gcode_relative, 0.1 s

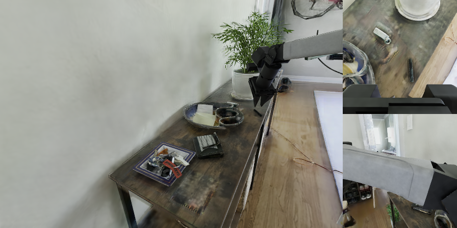R 388 -358 79, 28 -45 -85, -84 -55 1, 26. Camera 299 437 393, 53 -73 -43, -83 -56 -7

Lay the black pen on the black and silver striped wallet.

G91 G1 X-1.5 Y-5.3 Z-2.3 A0.2 B0.0 C0.0 S25.6
